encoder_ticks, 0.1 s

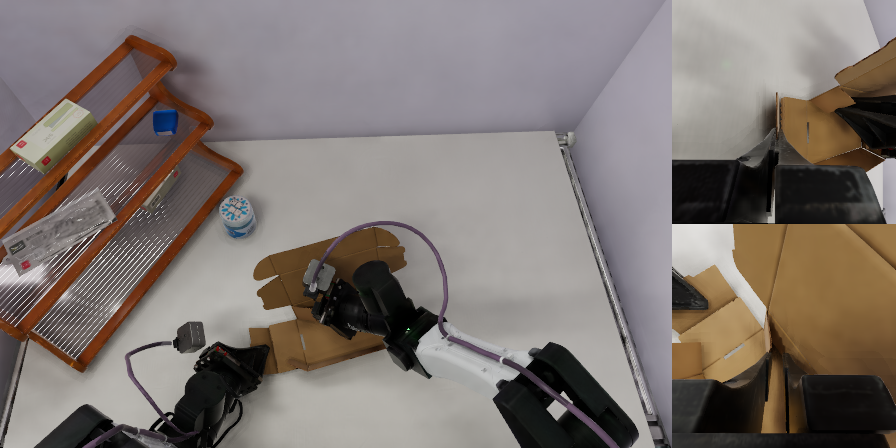R joints 38 108 53 19 -23 -18, 335 22 45, 36 77 -53, 91 -40 4, 14. L joints -34 97 7 65 -14 -59, 277 130 20, 87 -29 -41, 12 -67 73, 1. Camera 58 13 918, 46 -3 -89, -4 -100 1
2475,3281,2657,2269,1788,1841,14,1665,3147,2126,2787,1886,1379,1

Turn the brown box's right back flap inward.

2468,3245,2616,2261,1779,1833,24,1665,3147,2126,2787,1887,1379,0
